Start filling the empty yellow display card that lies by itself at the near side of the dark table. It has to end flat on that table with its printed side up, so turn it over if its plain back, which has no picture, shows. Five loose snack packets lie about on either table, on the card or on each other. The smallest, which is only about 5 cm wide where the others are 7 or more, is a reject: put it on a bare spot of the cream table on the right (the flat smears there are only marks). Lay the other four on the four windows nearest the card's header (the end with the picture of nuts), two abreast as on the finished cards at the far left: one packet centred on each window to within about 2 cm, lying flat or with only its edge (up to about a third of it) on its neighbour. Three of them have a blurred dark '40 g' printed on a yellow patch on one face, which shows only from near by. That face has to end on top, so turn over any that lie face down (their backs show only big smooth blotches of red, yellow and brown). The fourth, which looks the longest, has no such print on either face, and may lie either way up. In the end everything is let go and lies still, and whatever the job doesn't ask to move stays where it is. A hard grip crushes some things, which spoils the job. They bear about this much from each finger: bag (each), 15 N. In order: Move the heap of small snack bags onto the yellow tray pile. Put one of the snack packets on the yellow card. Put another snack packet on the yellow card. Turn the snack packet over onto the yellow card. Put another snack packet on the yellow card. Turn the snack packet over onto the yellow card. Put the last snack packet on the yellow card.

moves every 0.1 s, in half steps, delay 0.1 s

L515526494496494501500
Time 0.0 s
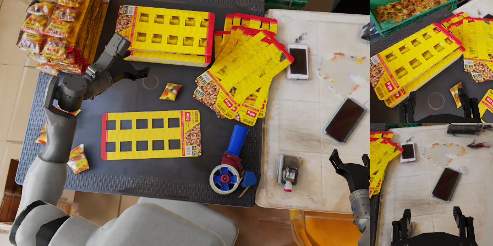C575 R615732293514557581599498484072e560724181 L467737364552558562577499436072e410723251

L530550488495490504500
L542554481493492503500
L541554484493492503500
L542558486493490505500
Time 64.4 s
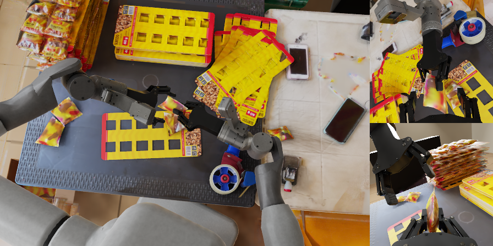C575 R494736326410500544544507589016e566719220 L491726323576565498462543418071e377661279

R502498499595500456500
R503496497595500456500
R504496499593500457500
R503494497593498457500
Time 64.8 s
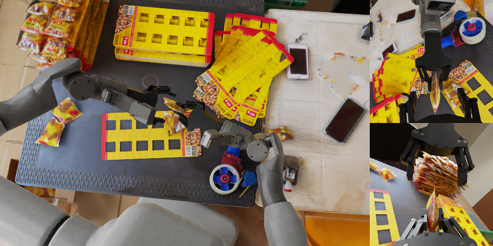C575 R494737326411502545532433567016e568718221 L491726323576565498462543418071e377661279

R501490497594498459500
R500486496601496456500
R496486491605494455500
R494486485610492451500
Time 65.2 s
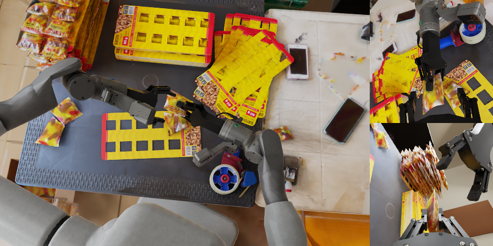C575 R496738328412502547508402520016e568718221 L491726323576565498462543418071e377661279

R491488478598490455500e538480504
R489490472580488462500
R492494480537490484500
R497496488506494498500
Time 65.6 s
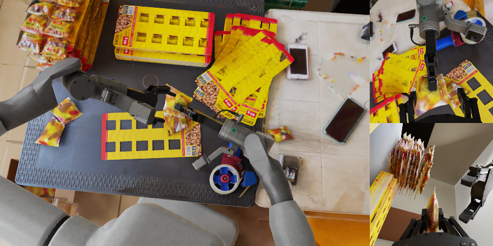C575 R495736328411501546481409464016e572716222 L491726323576565498462543418071e377661279

R499498492
R498500490
R498500490
R499500492
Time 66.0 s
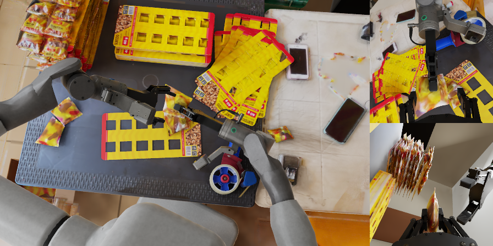C575 R495736327411501545480410462016e573715222 L491726323576565498462543418071e377661279

R500498494
hold
hold
hold
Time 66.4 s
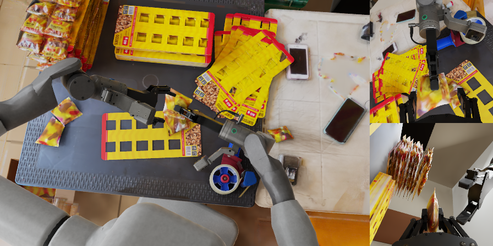C575 R495736326410501544481409463016e573715222 L491726323576565498462543418071e377661279

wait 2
L510508503499502496500
L519518505496504491500
L524524506497506488500
L521530505496506489500
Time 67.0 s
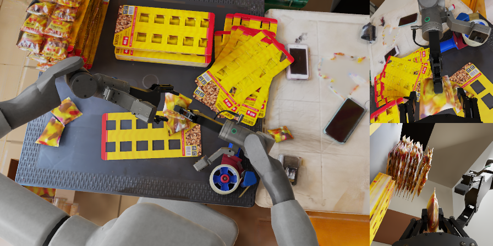C575 R495736326410500544481409463016e573715222 L494727324579561496462545419071e378665281

L515530505496504495500
L507530508
L507522506
L503514503
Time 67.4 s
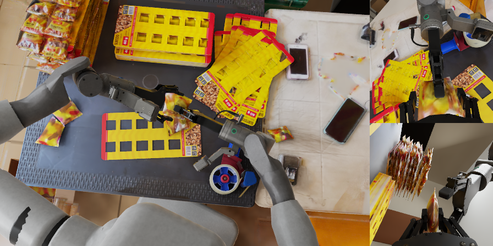C575 R495736326410500544481409463016e573715222 L496732326581559494461545419071e380673283

L503512501
L503514503
L503516503
L503516503
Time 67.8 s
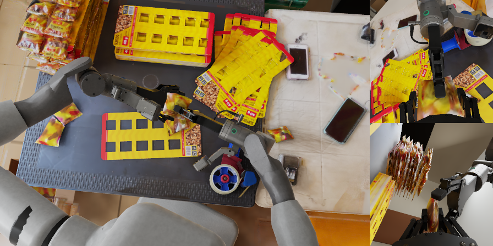C575 R495736326410500544481409463016e573715222 L497735327581559494461545419071e381675283

L503514503
L502508499499500498495
L499504498499500498495
L499502498500500500494
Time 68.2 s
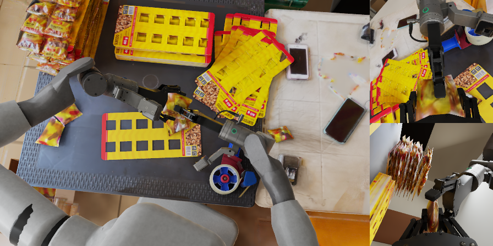C575 R495736326410500544481409463016e573715222 L498737327581558493461545419069e382677284

L500502500500498500494
L498502501500498500494
L498502501500500500494
L498500501500500500494
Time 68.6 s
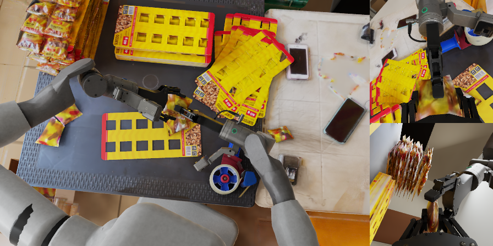C575 R495736326410500544481409463016e573715222 L498737327581558493461545419063e382677283

L499500503500498500494
L501500502500498500494
L501500502500500500495
L501500502500500500507
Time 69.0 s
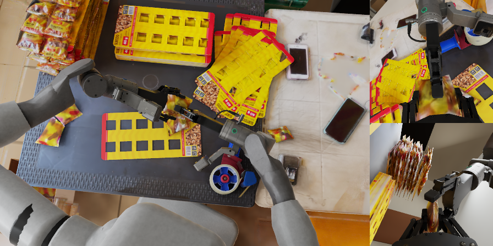C575 R495736326410500544481409463016e573715222 L498737327581558493462545419061e382677283

hold
hold
hold
hold
R500500500501500502531
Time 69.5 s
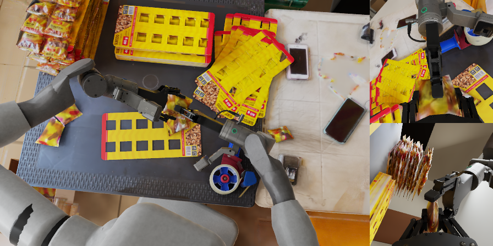C575 R495736326410500544481409463016e573715222 L498737327581558493461545419061e382677283

R500500500501500502531
R501502502500500500520 L500500496
R503504503 L500500494
L500500496
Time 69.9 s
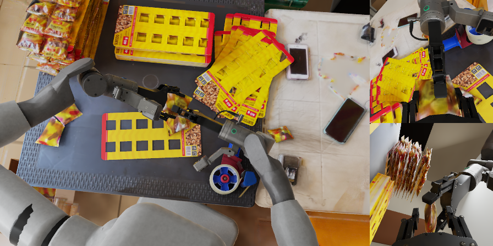C575 R495736326410500544482409463045e573715222 L498737328581558494462545419061e382677283

hold
hold
R517500493
R533500485
R553502475 L501516491494496502500
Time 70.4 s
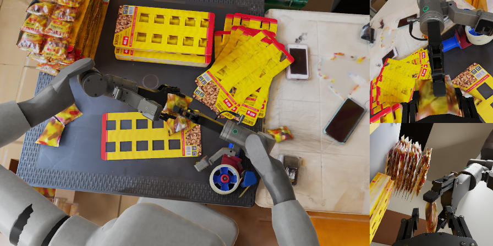C575 R496736325410499544482409462045e574714222 L498737328581558494462545419061e382677283

R563500469 L500530485489492504500
R550502478 L500526485491494504500
R548502479 L499540477487490505500
R554498473 L501558470480484508500
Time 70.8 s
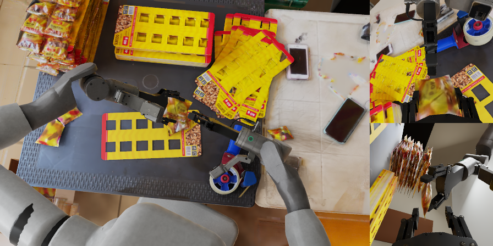C575 R507736320410500544482409462045e580713216 L498742326580560495465540415061e382678283

R551502478 L502554467481486507500
R524500491 L503550469483486507500
R506498498 L500560468480484510500
L500552468481488507500
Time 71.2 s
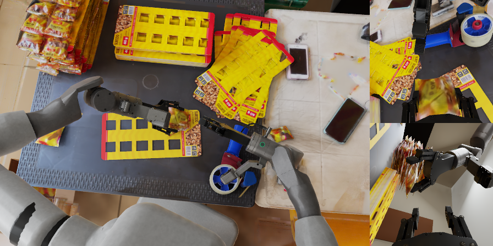C575 R514736317410500544482409463045e584711213 L498753320577564496473527407061e383681282

L501550470483488507500
L498554473482484509500
L499552470481486507500
L500530483491492504500
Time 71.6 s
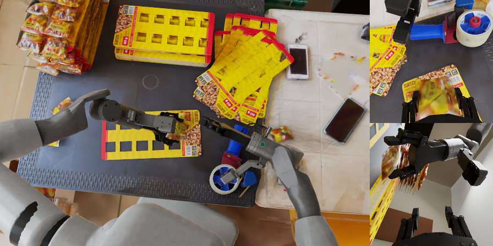C575 R514736317410500544482409463045e584711213 L498763315574567495481514403061e384685282

L500524485493494503500
L500524483491492504500
L500524478491494504500
L500520483493494503500
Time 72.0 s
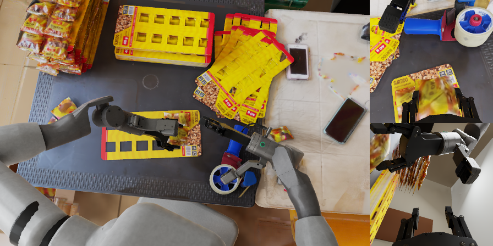C575 R514736317410500544482409463045e584711213 L498768312572569495486507401061e385688281

L501516487494496502500
L499516487494496502500
L499514487494496502500
L499514487494496502500
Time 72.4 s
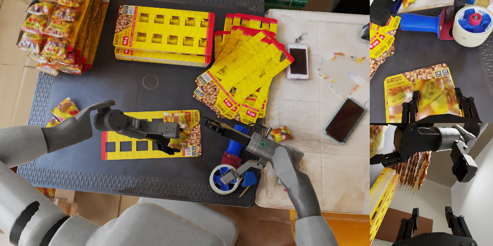C575 R514736317410500544482409463045e584711213 L498770309572570495489504401061e385689280

L499514487494496502500e503514490
L499510492e501512491
L499504498
hold
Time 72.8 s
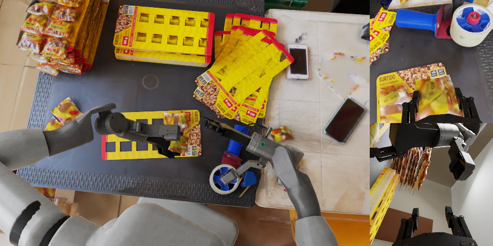C575 R514736317410500544482409463045e584711213 L498772307571570494491501400061e386691279

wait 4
L501516497
L502528495
L503532492
L502520493
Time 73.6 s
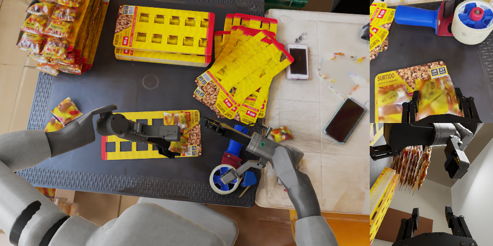C575 R514736317410500544482409463045e584711213 L498776307571570494491501400061e387693279

L500514496
L499516498
L499518498
L499512498
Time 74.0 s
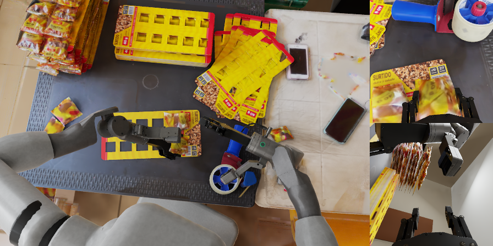C575 R514736317410500544482409463045e584711213 L498779307571570494491501400061e388694278

L500510496
L500512496
L500516496
L499512498
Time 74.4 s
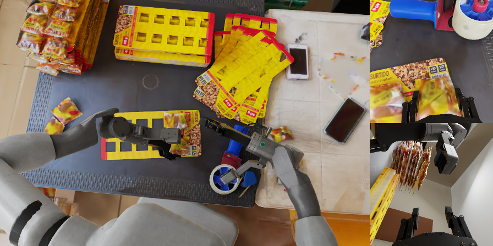C575 R514736317410500544482409463045e584711213 L498781307571570494491501400061e388696278

L499506498498500501514
L499502498500500500512
L501500497500500500508
hold
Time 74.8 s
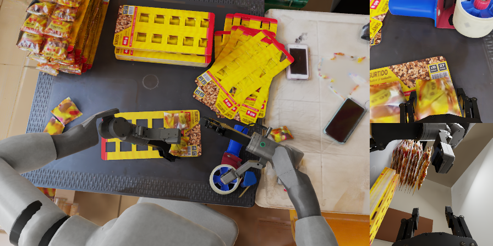C575 R514736317410500544482409463045e584711213 L498782307571570494492501400070e389696278

hold
hold
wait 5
L496456501
L494412502
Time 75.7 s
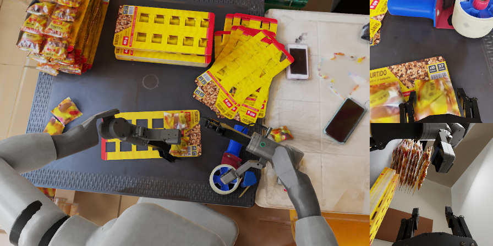C575 R514736317410500544482409463045e584711213 L498781306571571494491500400071e388695278

L469424514502494499500
L445456519502486499500
L444482516501486502500
L443492514501488502500
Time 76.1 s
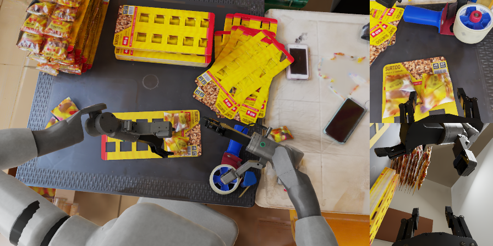C575 R514736317410500544482409463045e584711213 L491769309571570499498500400071e381683278

L436498517500486500500
L424504519501484502500
L449504512501490502500
L449504512501490502500
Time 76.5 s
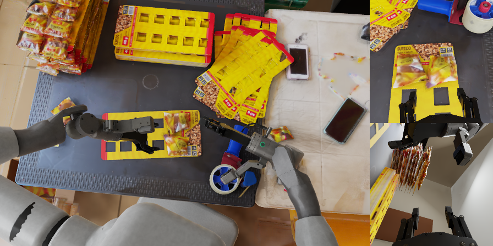C575 R514736317410500544482409463045e584711213 L479768312571570506508500400071e377671277

L438500518500486500500
L422506520500484504500
L446506510499488503500
L448504510499490503500
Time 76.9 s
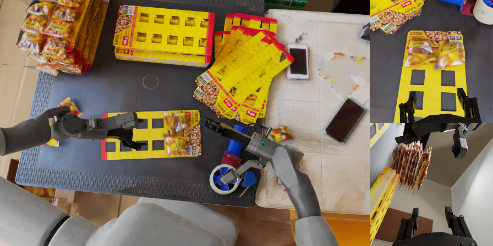C575 R514736317410500544482409463045e584711213 L468768316570570513517501402071e376661278

L437502514500486500500
L422506520501484502500
L446508510499490503500
L447504512499488503500
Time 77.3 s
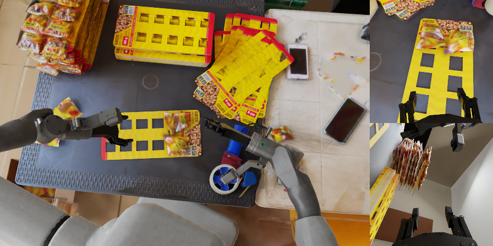C575 R514736317410500544482409463045e584711213 L456768319569570519526501404071e376653278

L437500516500484500500
L421504518499484503500
L446506510499490503500
L447504512501490502500
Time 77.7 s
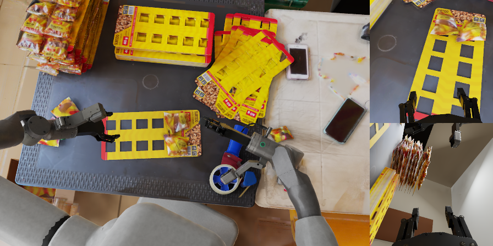C575 R514736317410500544482409463045e584711213 L445768322567570526536500407071e377648279

L437500516500486500500
L424504519499484503500e511478511
L449504512499490503500e508486510
L448504510499490503500
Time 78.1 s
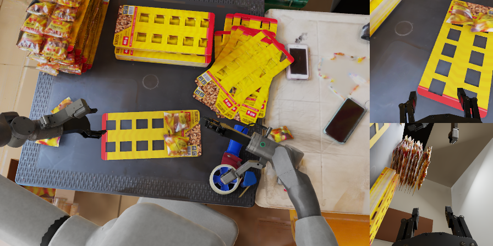C575 R514736317410500544482409463045e584711213 L433768325564570532545500411071e378645280

L438498518500486500500
L424502519501484502500
L449502512501490502500
L449504512499490503500
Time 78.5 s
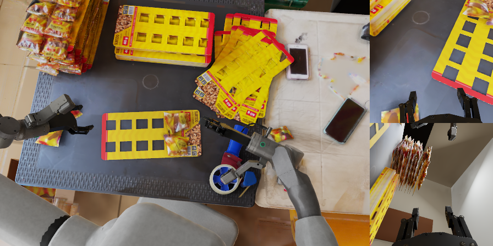C575 R514736317410500544482409463045e584711213 L421768328560570538553500415071e379644281

L437500516500486500500
L429502517501484502500
L448502510501490502500
L461506509501492502500
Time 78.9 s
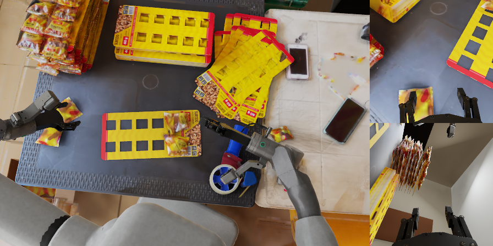C575 R514736317410500544482409463045e584711213 L410768332556570543561500421071e379644280

L463510510500492500500
L466508507500492500500
L472506506500494500500
L478506504498496501500
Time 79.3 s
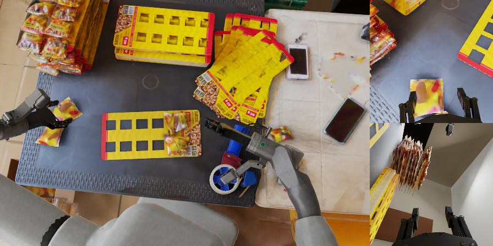C575 R514736317410500544482409463045e584711213 L403769334554570547565500424071e378645280

L482506503
L484504504500496500500
L484504504
L486504503500496500500
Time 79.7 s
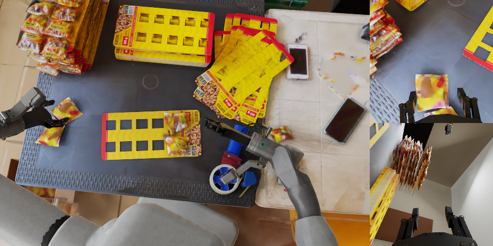C575 R514736317410500544482409463045e584711213 L400770334553571548567500426071e378646280

L484504504
L490502502
L496502500
hold
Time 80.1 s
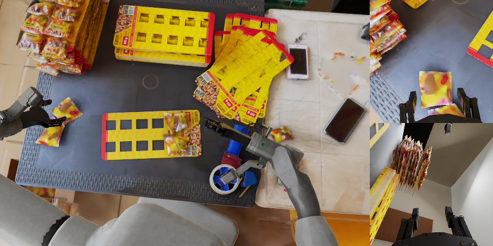C575 R514736317410500544482409463045e584711213 L398771335552571548568500427071e378647280

hold
L517500506510496509500
L536500514521494520500
L534512506513498510500
L514524503
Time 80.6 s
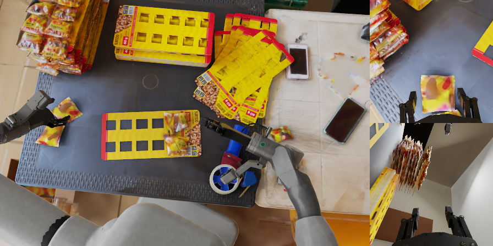C575 R514736317410500544482409463045e584711213 L401771337544570556570512429071e378647280

L499532503
L498526505
L500522504
L500512504
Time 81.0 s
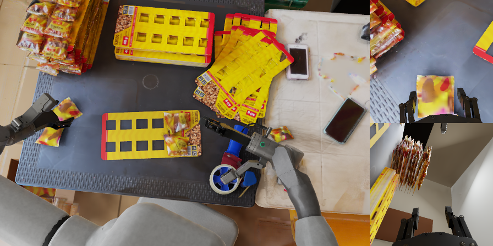C575 R514736317410500544482409463045e584711213 L401777337544570556570512429071e377652279

L501510504
L500512504
L501514504
L500512506
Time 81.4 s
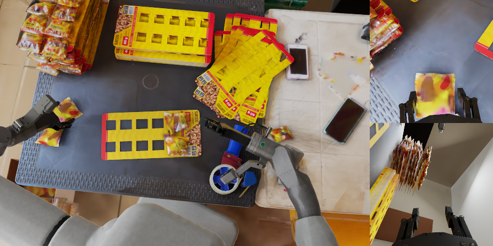C575 R514736317410500544482409463045e584711213 L401780336544570556570512429071e376655278

L500510506
L502504506500502500495
L502500506500502500495
L502498506502500499492
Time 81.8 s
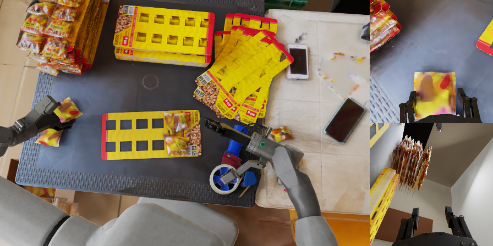C575 R514736317410500544482409463045e584711213 L401782337544571555570512429070e376657278

L501498504502500499492
L501498504502500499495
L501498502500500500495
L501498502500500500506
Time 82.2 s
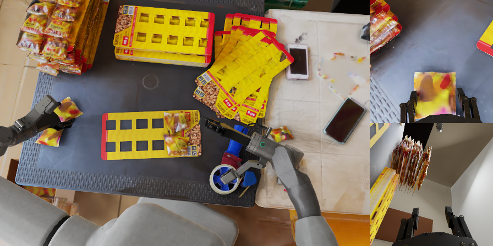C575 R514736317410500544482409463045e584711213 L401782337544570556570512429068e376657277

hold
hold
hold
L501494502
L501488502
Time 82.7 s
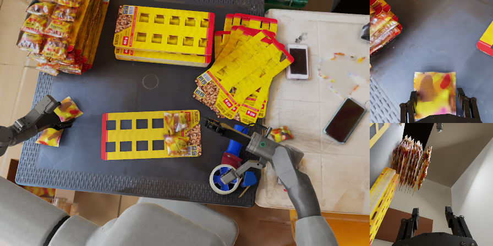C575 R514736317410500544482409463045e584711213 L401782337545570556570512429068e376657278

L500478500
L499474498
L496486495
L496498495
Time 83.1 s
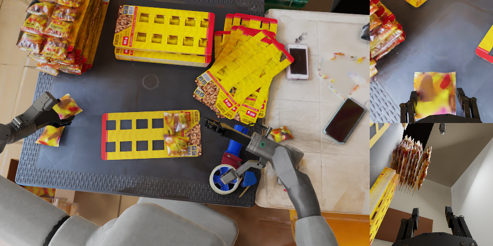C575 R514736317410500544482409463045e584711213 L401777338545570556569512429068e376653279

L498502494
L498502494
L496502495
L496502495
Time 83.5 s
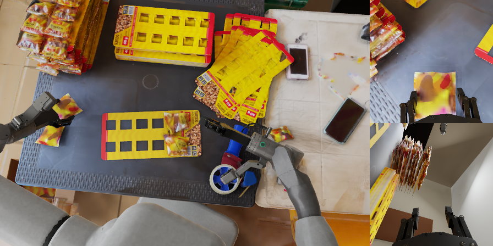C575 R514736317410500544482409463045e584711213 L401777338545570556569512429068e377653279

hold
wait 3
R495504498495498498500 L502490499
R492506497490496497500 L506478498500502500500
R488508496484494498500 L510460498499504498500
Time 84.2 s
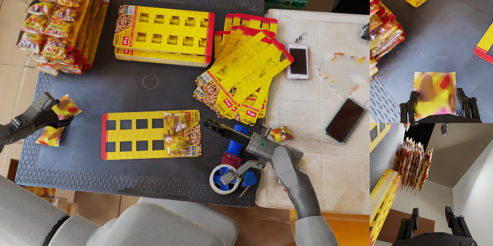C575 R513737317410502543482408465045e584711213 L401776337545570556569512429068e377651279

R483510496479492495500 L511446496499504498500
R474512493476490494500 L536460488500516494500
R469514493476488494500 L562480478497526488500
R476510494481490497500 L555490483498520490500
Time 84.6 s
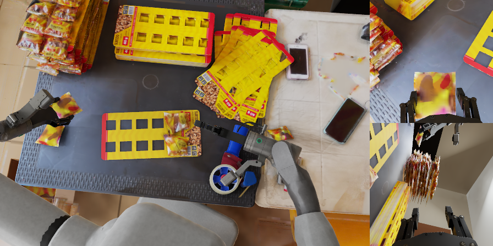C575 R510740315408511536480404480046e583711215 L406768335551569551564509424068e379644281

R467520492481492495500 L556488489500520489500
R452534487476490492500 L568488482499524487500
R452526487481490497500e495492530 L556490489500520489500
R452528487483492496500e498488529 L552490490498518490500
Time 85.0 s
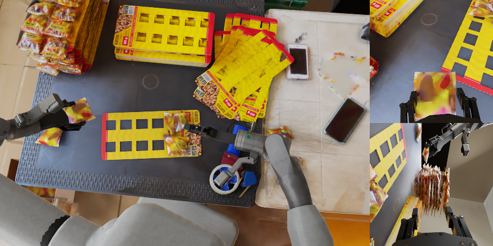C575 R502744312406519528478403493046e580712220 L418766331564565541552503414068e379645280

R450542481480492493500 L556488489498520490500
R440542478481490495500 L560488487500522489500
R461524487489494498500 L536492494502514493500
R486508497e508486516 L542492492499514492500
